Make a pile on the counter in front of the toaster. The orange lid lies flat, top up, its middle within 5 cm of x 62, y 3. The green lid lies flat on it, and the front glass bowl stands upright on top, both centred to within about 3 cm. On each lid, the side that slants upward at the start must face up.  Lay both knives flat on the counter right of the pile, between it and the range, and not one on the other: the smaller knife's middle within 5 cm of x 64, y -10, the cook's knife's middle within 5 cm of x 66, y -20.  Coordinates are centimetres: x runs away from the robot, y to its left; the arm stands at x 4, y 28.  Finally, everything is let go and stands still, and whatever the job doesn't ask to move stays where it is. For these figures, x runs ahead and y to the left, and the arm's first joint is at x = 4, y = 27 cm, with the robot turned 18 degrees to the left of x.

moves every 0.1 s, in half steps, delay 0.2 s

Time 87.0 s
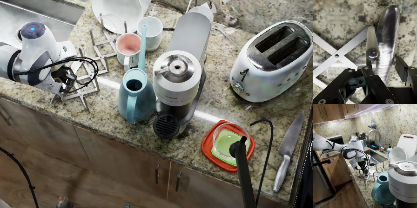C563 R415814422504600504406502535043e393695315

R501496496
R501496496
R501496496
R501496496
R500496497
R500496497
R500496497
R499496496
R499496496
R499496496
R500498494
R500498494
R499500496
R499500496
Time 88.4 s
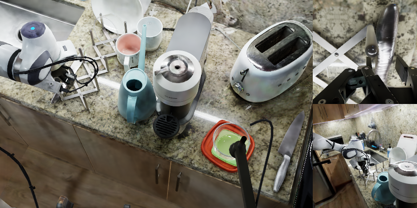C563 R415814423504600504406502535043e393695315

R497502497
R497502497
R497500497499500499460
R497500497499500499460
R500500497499500499461
R501500499499502499471
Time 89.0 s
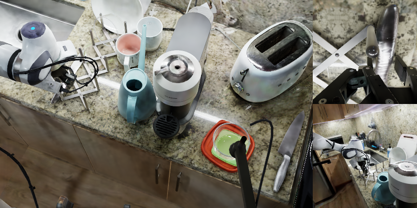C563 R415813422504600504406502535035e393695315

R503500497499502499474
R503500497499502499474
R503500497499502499474
hold
R497480500
R493458502
R490426504
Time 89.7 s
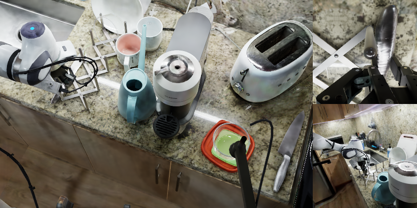C563 R415813422504600504407502536027e393694315

R489400506
R487368493
R485350480501502501490
R485352452503524497490
R483362428506546494490
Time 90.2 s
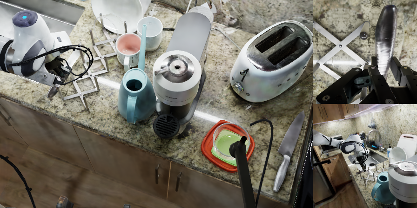C563 R414800423505600503407504536027e391689311

R487398398505564491490e470414390
R489428379505572489490e467428382
R493462360506578494490
R500482353507580498490
R508506347511580508490
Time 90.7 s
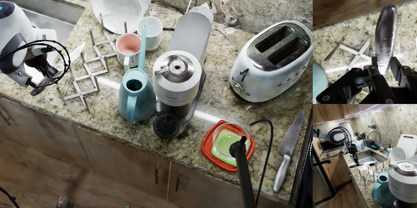C563 R412779408511599502424507565027e387675295

R511522347517578517490
R526546358523576522490
R540562363527572524490
R567572384529568516490
R590574403530562509490
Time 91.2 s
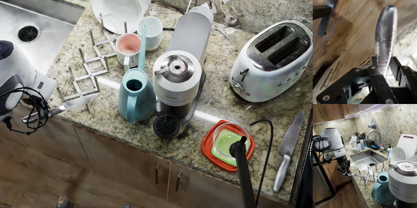C563 R414785377508600500465502594027e382668274

R618564435527556501490e519480512
R638552461527550495490e515490545
R655530486524538492490
R667518505522530491490
R676504516518518490490
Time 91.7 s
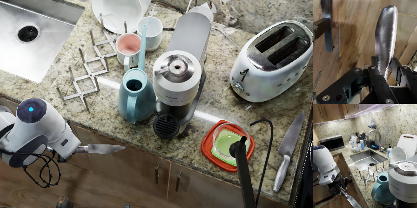C563 R434801355508599509503490600027e382667270

R683496520515508490490
R688488518512496487490e533520615
R693482513511488486490
R693474510508480483490
R691464509507474481490
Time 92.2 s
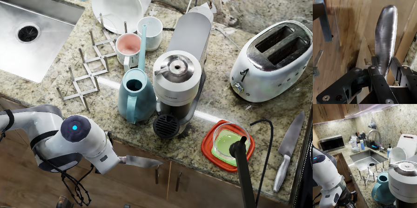C563 R466804349513598513513486598027e386669286

R688454515507468479490
R687444522508462474490
R688436542505454472490
R689432557502448472490
R691432578495444476490e581542603
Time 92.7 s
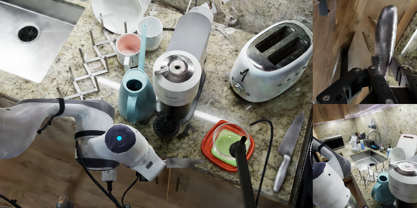C563 R498799344519597515496486599027e394673303

R694434592490442479490e603542607
R696438594484444485490
R697442592481444490490
R695448577479446493490
R695452566477448495490
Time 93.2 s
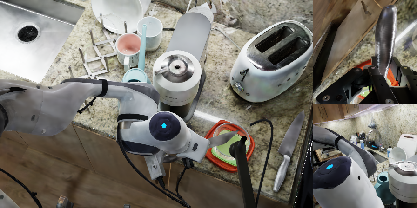C563 R527791352521596516465492593027e409678319

R695460549479448496490
R696468536477446498490
R697484520479442502490
R697500509479440505490e701544522
R687530494485436510490e709548504
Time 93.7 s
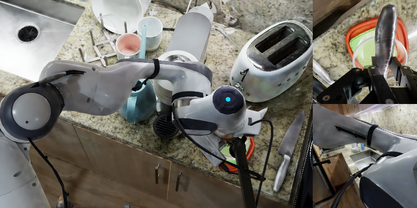C563 R557784358514598510440501580027e436682331

R676552484489432514490
R643574484496434516490
R613590486500438517490
R575594500500452511490
R550592512500464506490
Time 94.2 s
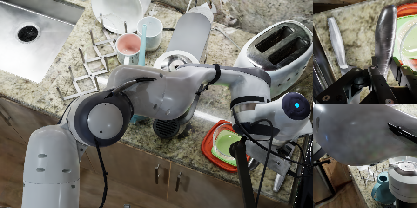C563 R585790352501600507416497554027e469689332

R533578521499476501490
R522566526499484499490
R523552525500488497490
R524542521503490494490e524530495
R529536516503492494490e524524492
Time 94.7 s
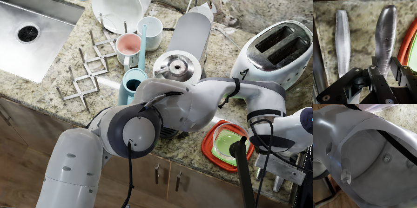C563 R589804350494600506409492541027e482697329

R531532514504494493490
R533528512504494493490
R531528511504494493490
R531522511504494493490
R531518511504494493490
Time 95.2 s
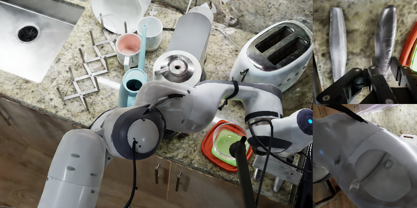C563 R588809351493600506409491540027e483699329

R533514512504494493514
R531514514504494493511
R531514514504494493511
R530514512504494493500
R524514509503496494500
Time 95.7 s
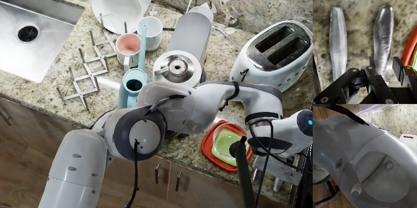C563 R589810351493600506409491540036e484700329

R517514505
R509510503
R503504503
hold
hold
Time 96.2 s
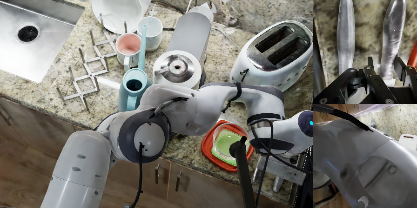C563 R593811353495600507408493538038e486702328

R497502500
R496502499
R496502499
R496502499
R496502499
R497476500
R497452503
R500420511499502499507
R502390521499504496507
R495372537497512492517
R487364546494518486513
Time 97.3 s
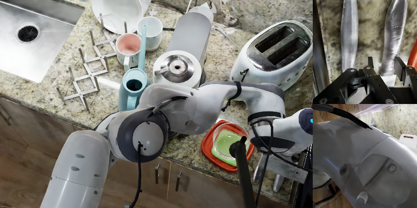C563 R594808354498600507407496537040e484701329

R480376541493522485517
R477392536491524483510
R478428515493520487507
R483456495493514493500
R487474482496510499500e484466496
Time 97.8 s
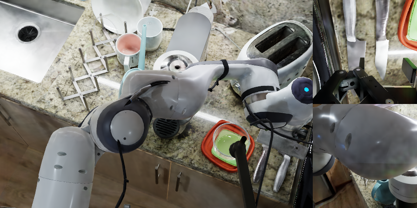C563 R595789365510599506411506545062e477696331

R492478476496508501500e494468492
R493478479499506501500
R490478487
R489478495
R489484500
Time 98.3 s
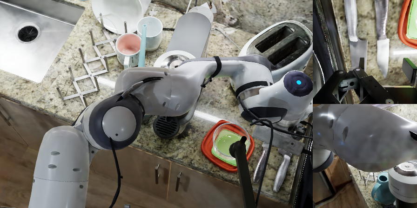C563 R595787363513599502413511548062e473694332

R490490502
R494498500
hold
R501506499
R503506500
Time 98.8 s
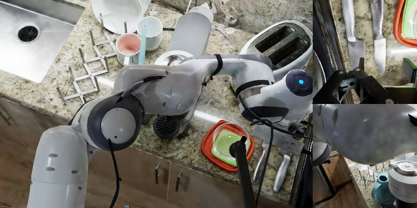C563 R593784363511599504413508549062e473690331

R504502499
R504502499
R506502497
R506502497
R506502497
R506502497
R506502497
R504500499
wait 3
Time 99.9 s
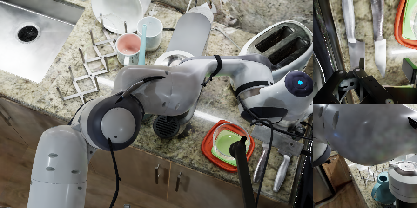C563 R593784363512599503413509549062e473690331

R501500504
hold
hold
hold
hold
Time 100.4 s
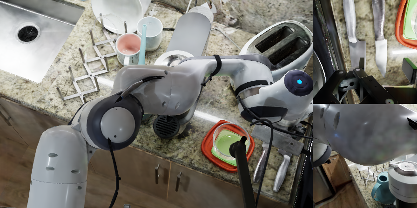C563 R594784363512599503413510549062e473691331

hold
hold
hold
hold
hold
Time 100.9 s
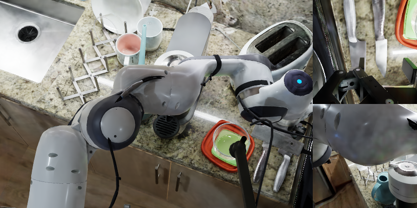C563 R594784363513599503413510549062e473691331

hold
hold
hold
hold
hold
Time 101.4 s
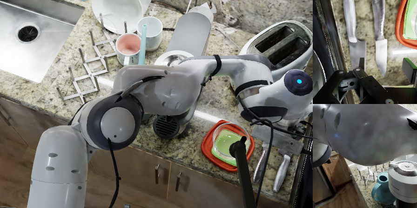C563 R594784363513599503413510549062e473691331

done
